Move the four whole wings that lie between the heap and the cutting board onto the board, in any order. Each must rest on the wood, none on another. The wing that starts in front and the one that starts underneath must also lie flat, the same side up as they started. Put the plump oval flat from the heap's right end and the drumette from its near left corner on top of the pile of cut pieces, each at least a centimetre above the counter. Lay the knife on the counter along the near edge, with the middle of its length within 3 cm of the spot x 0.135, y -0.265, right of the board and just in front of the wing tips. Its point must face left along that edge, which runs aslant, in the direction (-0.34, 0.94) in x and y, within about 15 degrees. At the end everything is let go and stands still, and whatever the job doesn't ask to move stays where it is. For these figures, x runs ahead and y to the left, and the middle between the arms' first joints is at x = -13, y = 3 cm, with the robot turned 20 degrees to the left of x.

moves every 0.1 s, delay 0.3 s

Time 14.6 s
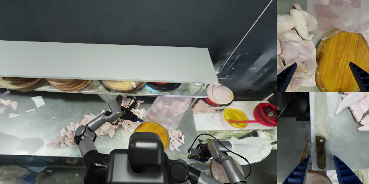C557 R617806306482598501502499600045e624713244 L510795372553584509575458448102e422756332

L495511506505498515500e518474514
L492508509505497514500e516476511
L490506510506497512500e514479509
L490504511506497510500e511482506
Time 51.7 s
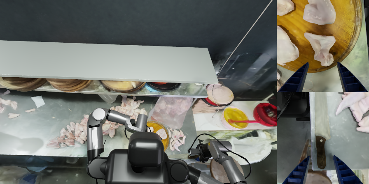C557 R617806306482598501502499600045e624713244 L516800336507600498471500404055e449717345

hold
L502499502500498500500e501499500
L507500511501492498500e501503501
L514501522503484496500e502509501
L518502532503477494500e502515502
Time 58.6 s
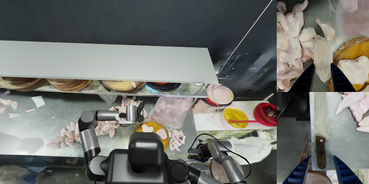C557 R617806306482598501502499600045e624713244 L511791378521590538587500451029e433725343

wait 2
L497501501e496500499
L488504503499500499490e487501496
L475509506497500497490e473503491
L461514508496499496490e460504484
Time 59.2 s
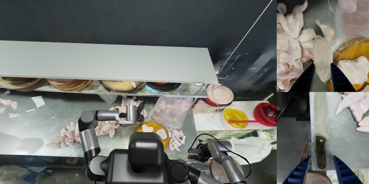C557 R617806306482598501502499600045e624713244 L512790378521590538587500451029e432725343

L450516508497498496490e453503478
L442517505497497496490e449501470
L434518501497497496490e447497462
L429516498499496496490e448493455
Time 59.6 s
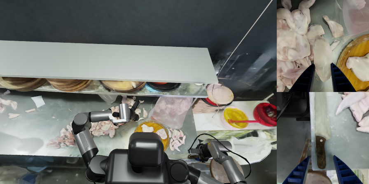C557 R617806306482598501502499600045e624713244 L501793381526590536587495450029e421725338

L426514494500495498490e453488450
L427512488501496499490e461484448
L430508485502496500490e468480447
L435506483502496501490e477478450
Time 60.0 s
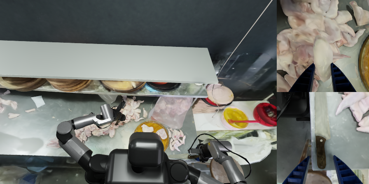C557 R617806306482598501502499600045e624713244 L475798382530589536587490453029e401723322

L444502483503496502490e485477456
L453499485503496503490e491479464
L465500487502498503490e496483473
L479500491e498490484
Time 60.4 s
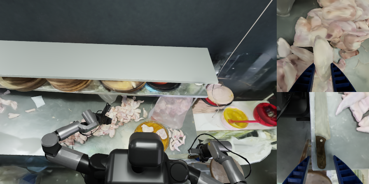C557 R617806306482598501502499600045e624713244 L448800376528587541589492456029e389715302

L491502495e499496493
L498501498
hold
hold
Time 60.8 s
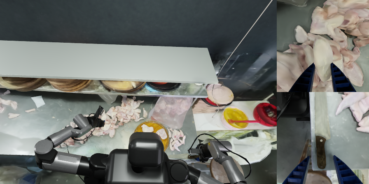C557 R617806306482598501502499600045e624713244 L437799372525586544590496458028e387709293

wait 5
L500506500e500503502
L499517500e500508506
L500521500e500510508
L500513499e500506505
